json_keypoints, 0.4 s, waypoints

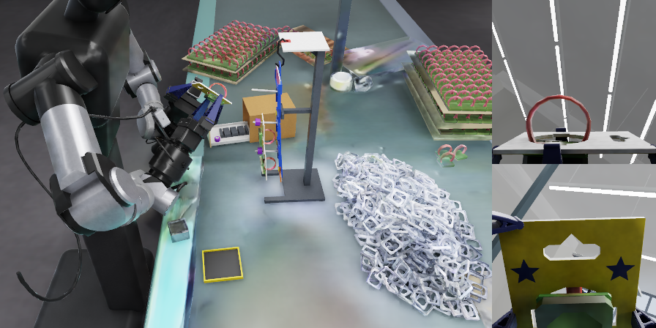R 320 -69 399, 50 61 61, 40 -79 47, 73. L 298 -42 390, 58 -40 71, -78 -2 63, 97. Camera 384 -1032 962, 1 78 -63, 100 -2 -1
{"right": {"points": [260.1, -142.7, 325.7, 301.4, -32.3, 377.4, 338.5, -105.8, 420.9]}, "left": {"points": [228.0, 5.5, 305.0, 252.2, -43.6, 426.8, 343.3, -41.2, 353.4]}}

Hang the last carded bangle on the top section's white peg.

{"right": {"points": [260.6, -142.6, 325.7, 304.3, -37.2, 380.4, 336.1, -100.5, 418.1]}, "left": {"points": [228.1, 5.5, 305.1, 253.6, -43.3, 426.0, 342.4, -41.1, 354.4]}}
